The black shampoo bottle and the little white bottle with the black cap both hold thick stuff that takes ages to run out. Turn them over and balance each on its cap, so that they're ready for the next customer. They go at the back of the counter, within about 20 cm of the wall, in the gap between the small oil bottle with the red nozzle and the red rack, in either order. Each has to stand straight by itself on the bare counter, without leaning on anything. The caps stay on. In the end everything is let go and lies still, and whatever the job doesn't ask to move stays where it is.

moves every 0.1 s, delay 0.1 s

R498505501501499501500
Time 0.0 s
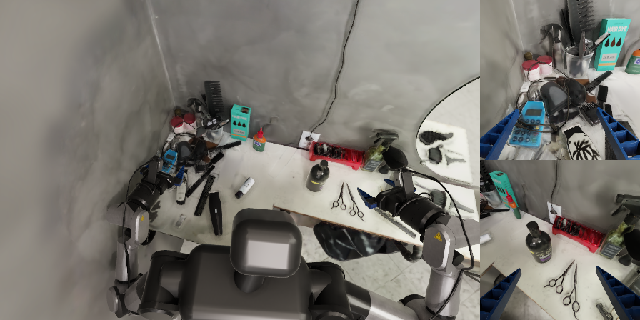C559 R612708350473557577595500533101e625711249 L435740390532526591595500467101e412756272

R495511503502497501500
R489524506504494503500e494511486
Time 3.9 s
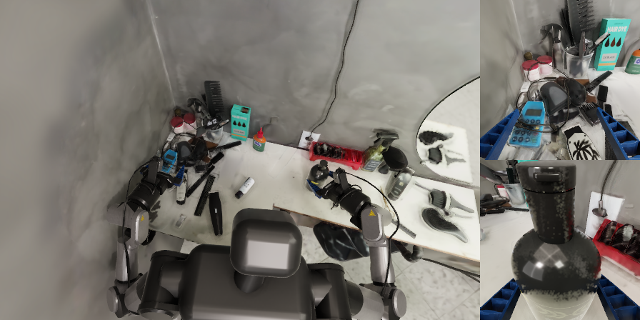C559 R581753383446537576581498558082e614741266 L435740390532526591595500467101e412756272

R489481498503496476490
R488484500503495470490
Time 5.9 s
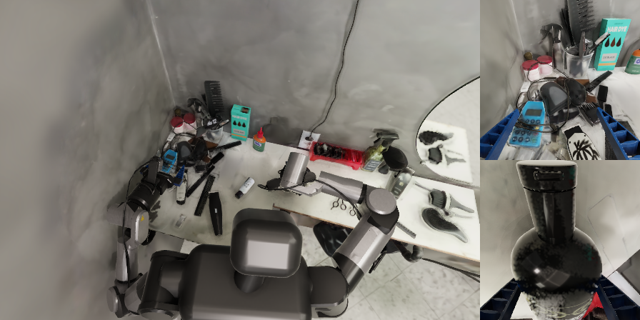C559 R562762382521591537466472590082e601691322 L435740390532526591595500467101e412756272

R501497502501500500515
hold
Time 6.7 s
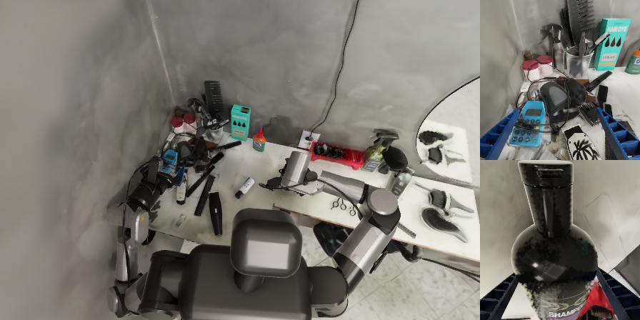C559 R562762383518591537465471589098e602690321 L435740390532526591595500467101e412756272

R501501500492495520500e524493478
R504500501490494525500e525497477
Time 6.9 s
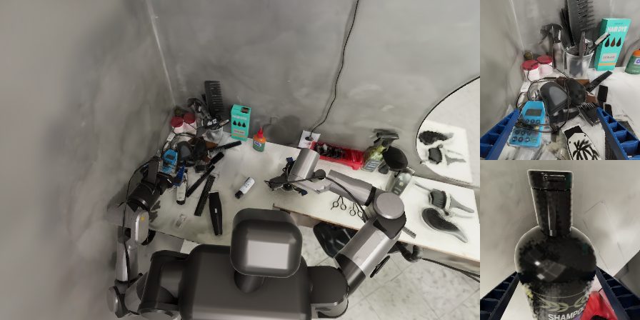C559 R560762382505594533464471589098e606689318 L435740390532526591595500467101e412756272

R505499501488493527500
R504500502489495526500
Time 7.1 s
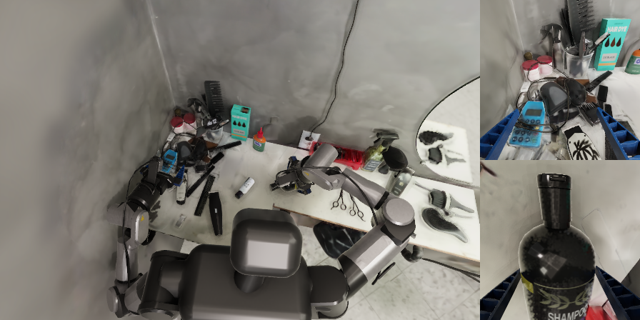C559 R560762382485596525463471588098e610689313 L435740390532526591595500467101e412756272

R504501502490496523500
R503501501493497516500
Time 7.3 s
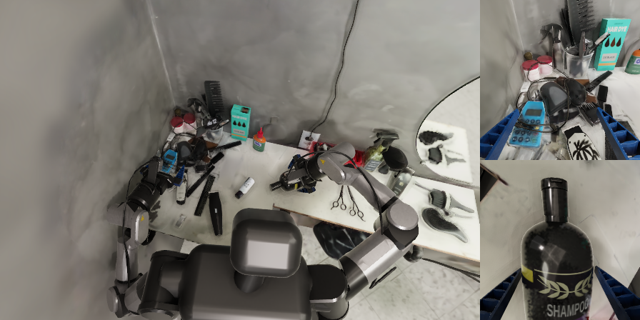C559 R560761382466593517464470588098e613692311 L435740390532526591595500467101e412756272

R502502501495499510500
R498502499497499505500
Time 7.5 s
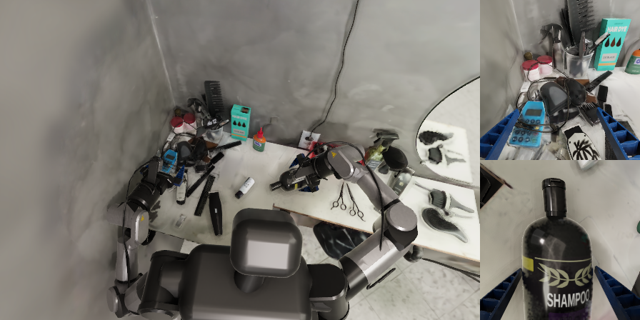C559 R561761383457589513465470589098e613694311 L435740390532526591595500467101e412756272

hold
hold
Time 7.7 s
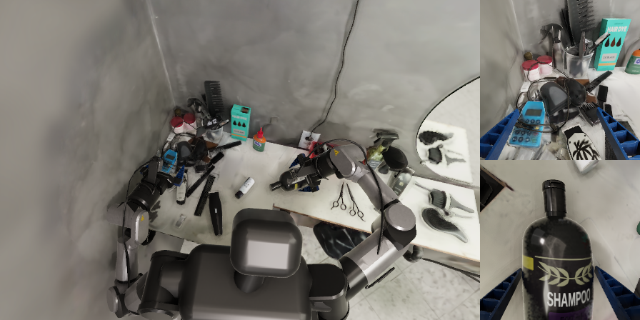C559 R561761383455588512466471589098e613695311 L435740390532526591595500467101e412756272

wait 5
R500501501
R500503501
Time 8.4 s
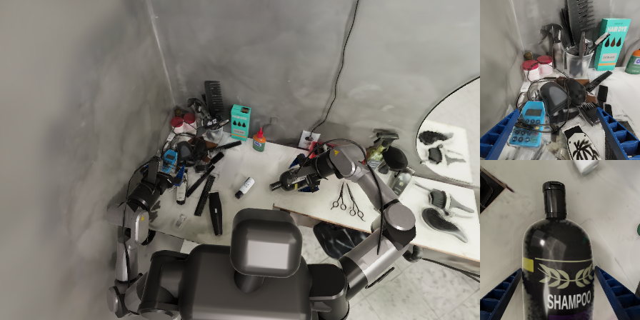C559 R561762382454588511466471589098e612695312 L435740390532526591595500467101e412756272

R500502500500500500460
R500501500500500500460
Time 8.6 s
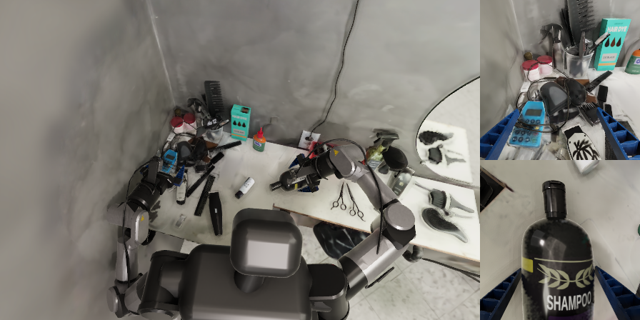C559 R561762382454588511466471589092e612695312 L435740390532526591595500467101e412756272

R500500501500500500460
R500500500500500500460
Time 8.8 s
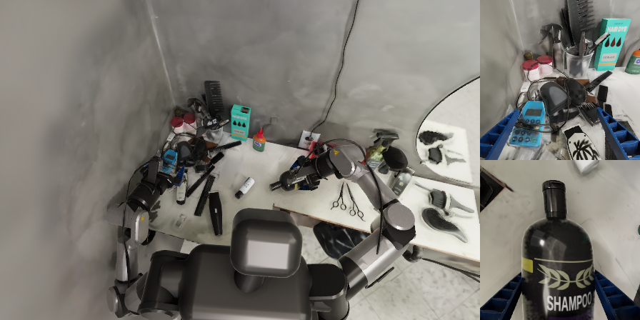C559 R561762382454588511466471589081e612696312 L435740390532526591595500467101e412756272

R500500500500500500460
R500500500500500500460
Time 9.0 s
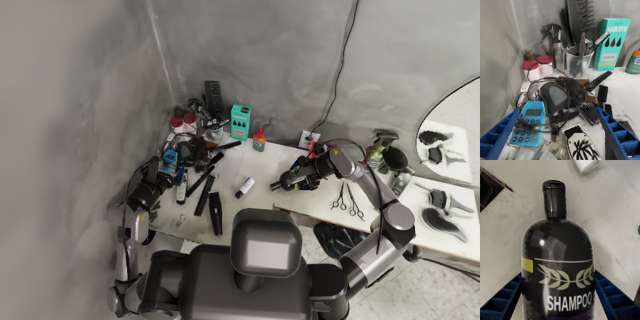C559 R561762382454588511466471589081e612696312 L435740390532526591595500467101e412756272

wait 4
R500497500500500499490
R500494500501499498490
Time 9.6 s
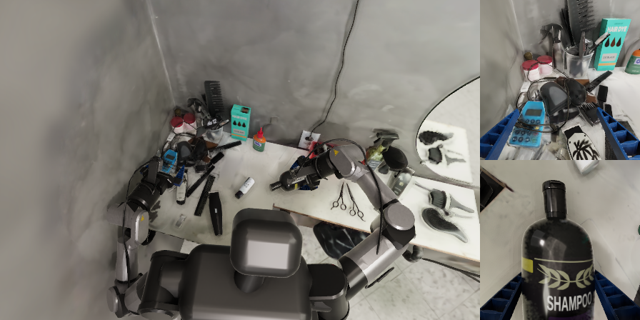C559 R561762382454588511466471589081e612695312 L435740390532526591595500467101e412756272

R500486504503495492490
R501478508505492486490
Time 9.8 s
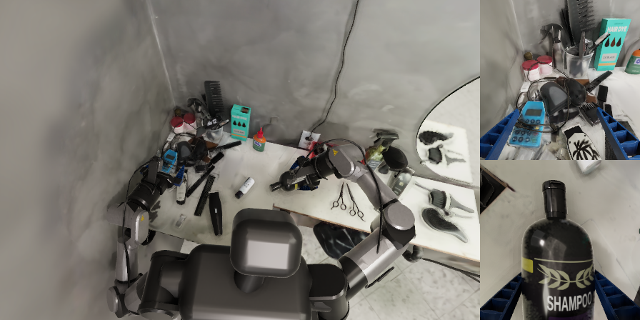C559 R561762382457590510463472589081e612695312 L435740390532526591595500467101e412756272

R498471516510488480490
R498470520513484476490
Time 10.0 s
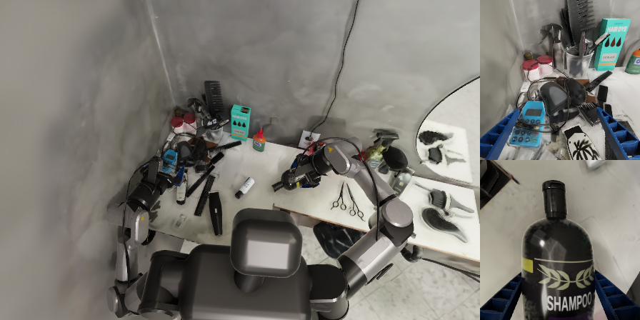C559 R563758384468594511454474585081e609691315 L435740390532526591595500467101e412756272

R497469521515482475490
R498468521517482476490
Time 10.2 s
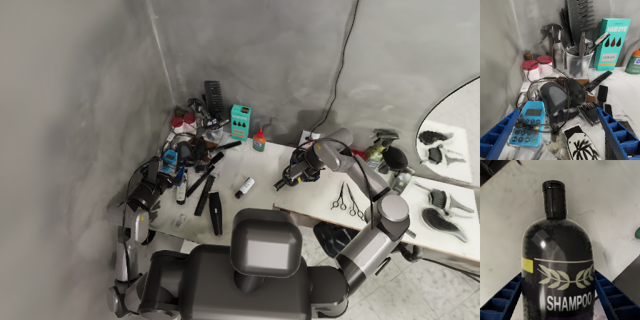C559 R563753388484597516440477577081e605687318 L435740390532526591595500467101e412756272

R499470519519483479490e490472500
R499472519519483481490e495473495
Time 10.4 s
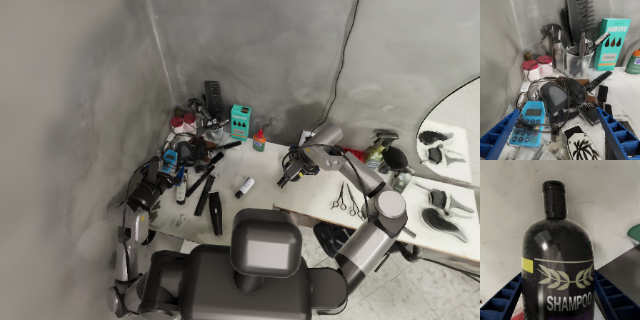C559 R563748392498596526428480566081e602683319 L435740390532526591595500467101e412756272

R502474519521483482490
R502476519522483483490
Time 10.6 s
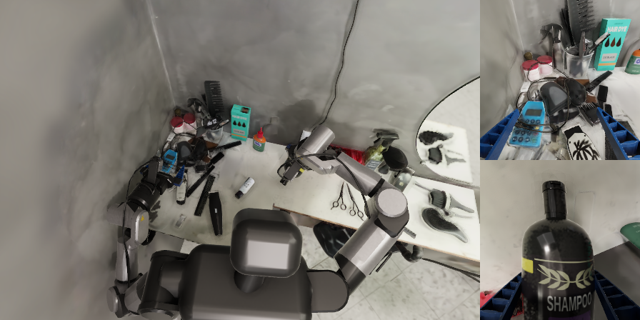C559 R563743396507592539417483554081e602679318 L435740390532526591595500467101e412756272

R501481517522482485490
R501484517523482487490
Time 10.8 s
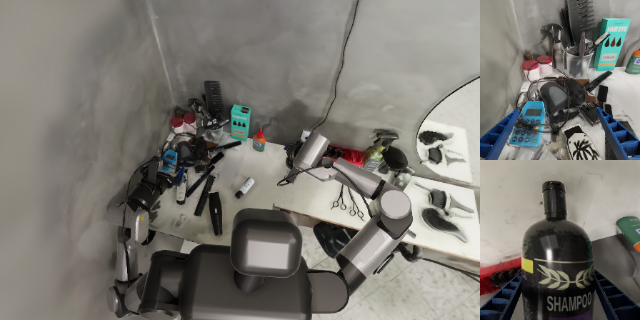C559 R564739399512583554409487540081e603677316 L435740390532526591595500467101e412756272

R502489516525482490490
R502495515524482492490
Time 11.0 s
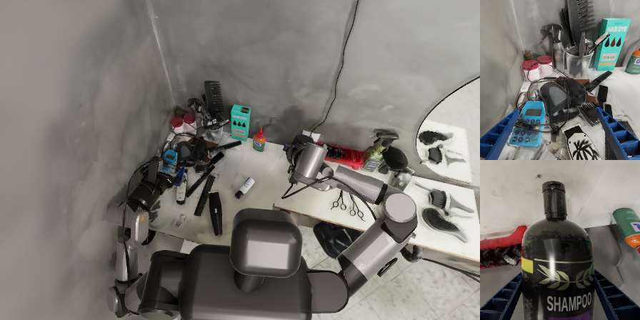C559 R563735404511571570404490525081e607678313 L435740390532526591595500467101e412756272

R503501514524482493490
R504504514524483495490
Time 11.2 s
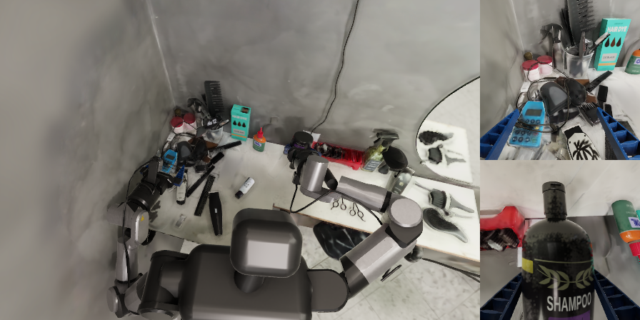C559 R563734407504556583401493510081e611681309 L435740390532526591595500467101e412756272

R505511509517487497490
R506514506512491498490
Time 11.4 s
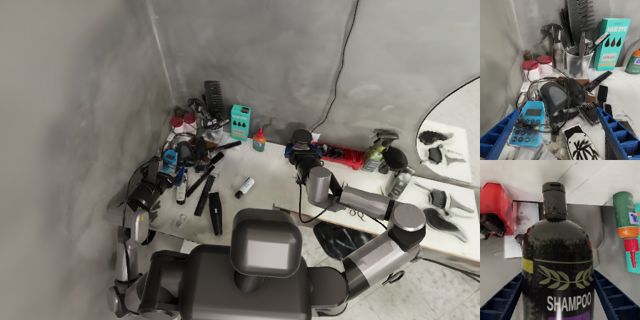C559 R563735410495542591400496497081e615685306 L435740390532526591595500467101e412756272

R505509504507495499490
R506506502
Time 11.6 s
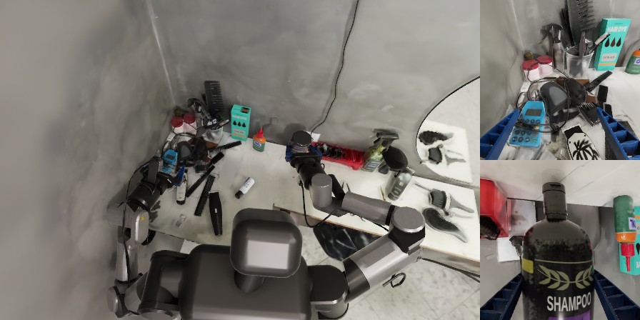C559 R563738411490536593401498490081e617689305 L435740390532526591595500467101e412756272

R503498503e502509499
R501496503e502507499
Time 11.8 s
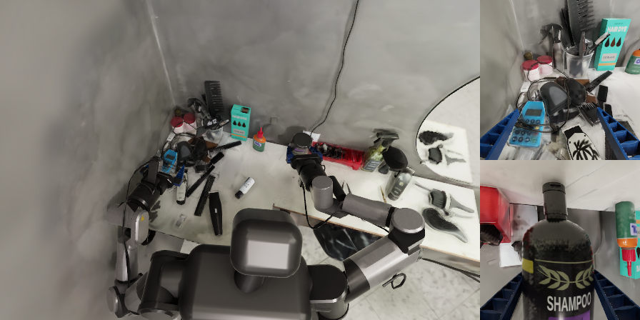C559 R564739411489536593401498489081e617690304 L435740390532526591595500467101e412756272

R501495502
R501495502
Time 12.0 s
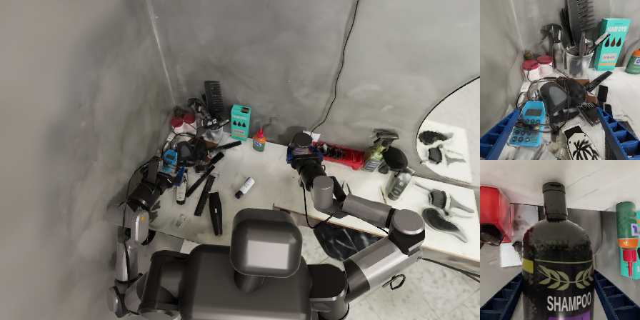C559 R564740411490536593401498489081e618692304 L435740390532526591595500467101e412756272

R501495502
R500495502
R500495502
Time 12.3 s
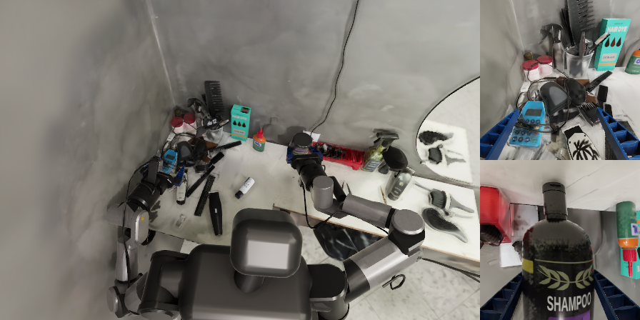C559 R564739411490536593401498490081e618692304 L435740390532526591595500467101e412756272

R500496502
R500497501
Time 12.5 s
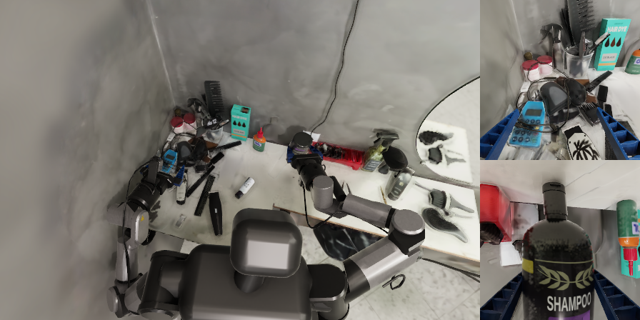C559 R564739411490535593401498490081e618692304 L435740390532526591595500467101e412756272

R500498501
hold
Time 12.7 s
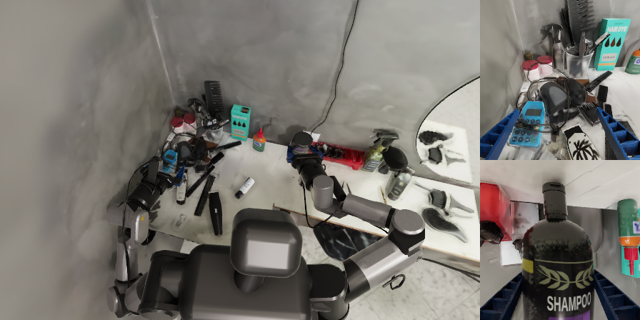C559 R564739411490535593401498490081e618692304 L435740390532526591595500467101e412756272

hold
R499501500
R500502500
R500505500
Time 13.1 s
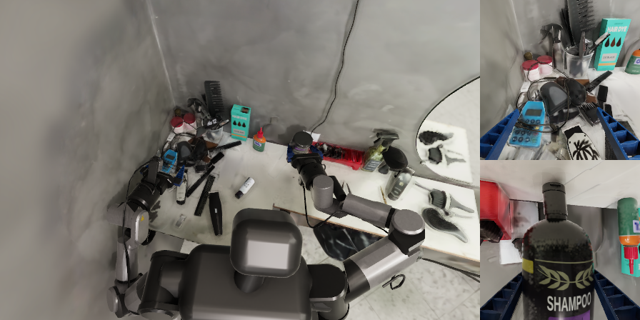C559 R564738411490534593401498490081e618692304 L435740390532526591595500467101e412756272

R501506500
R501507499
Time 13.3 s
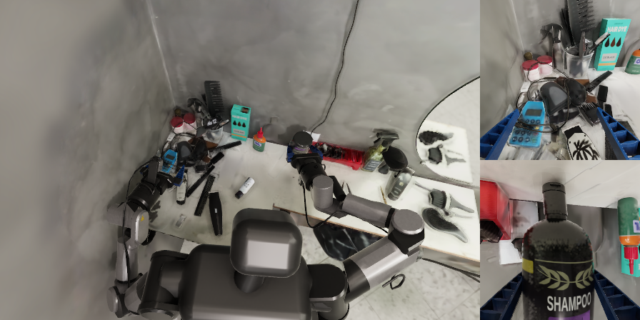C559 R564739412490534593401498490081e618692304 L435740390532526591595500467101e412756272

R501507499e502511499
R501508499e502513499
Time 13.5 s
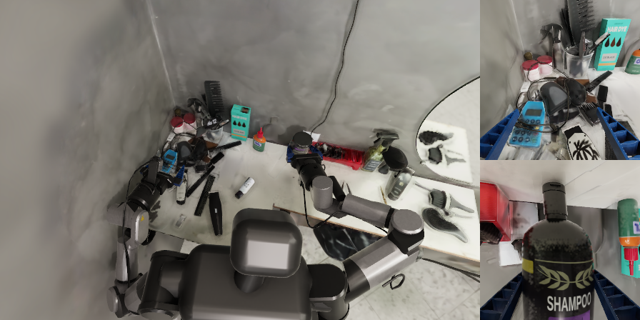C559 R564739412490534593401498490081e618693304 L435740390532526591595500467101e412756272

R501508499
R502508499
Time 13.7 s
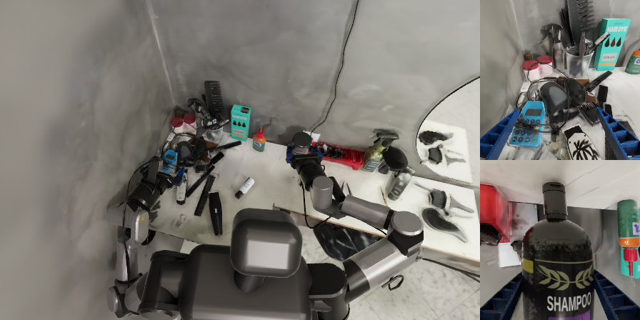C559 R564740412489534594401498490081e618695304 L435740390532526591595500467101e412756272

R500500500500500500490
hold
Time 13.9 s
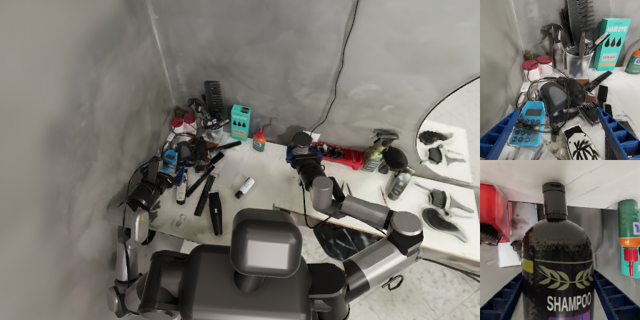C559 R564740412489533594401498490081e618695304 L435740390532526591595500467101e412756272

hold
hold
R500501500500500500514
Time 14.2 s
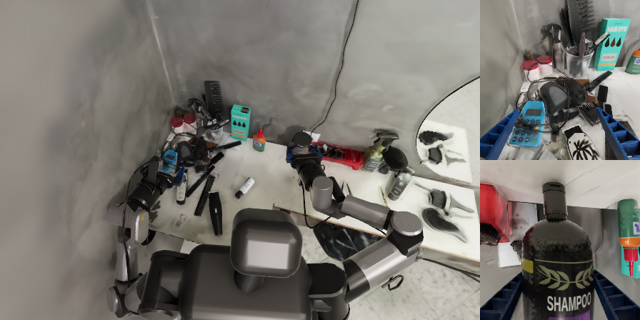C559 R564740412489533594401498490081e618695304 L435740390532526591595500467101e412756272

R500501499500500500505
R500501499500500500519
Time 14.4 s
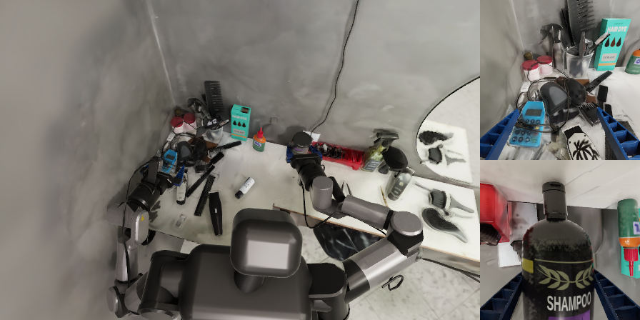C559 R564739412489533594401498490085e618695304 L435740390532526591595500467101e412756272

R501505498499500500513
R502504496499500500509
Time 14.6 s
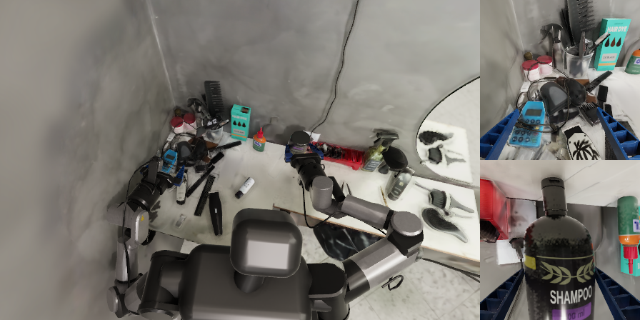C559 R564738412489532594401498489096e618695304 L435740390532526591595500467101e412756272

R502502493
R503497483e508503487
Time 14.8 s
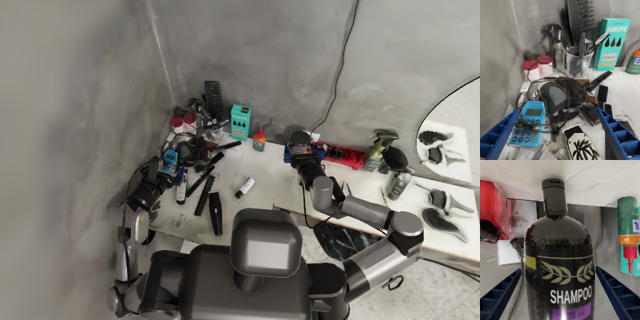C559 R564738411489533594401498489100e619695303 L435740390532526591595500467101e412756272

R504494474e512501481
R506491466
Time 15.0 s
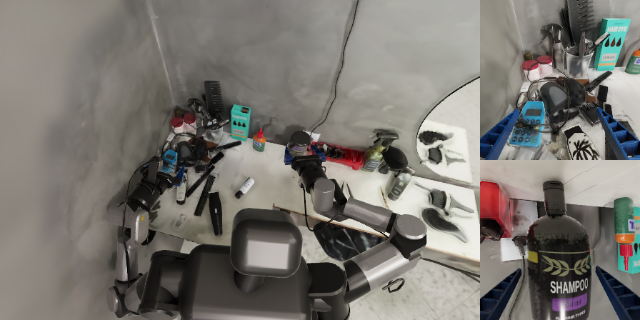C559 R564737408489533594401498489100e620695300 L435740390532526591595500467101e412756272

R507489461
R505491469
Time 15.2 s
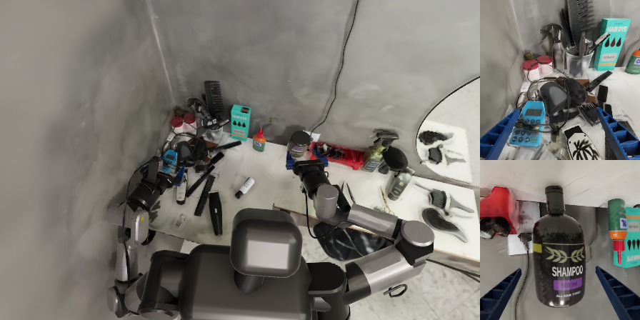C559 R565735400489533594401498489100e622693295 L435740390532526591595500467101e412756272

R503494479
R501498490
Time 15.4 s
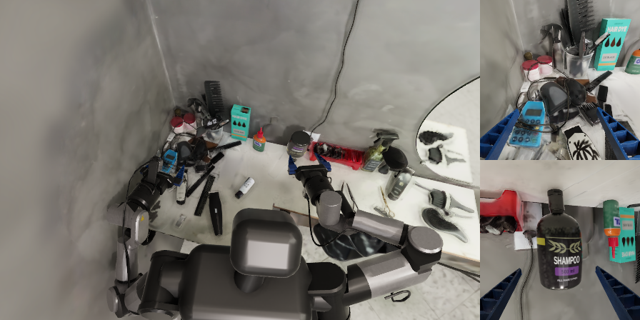C559 R566733395489533594401498489100e624690291 L435740390532526591595500467101e412756272

R502500497
hold
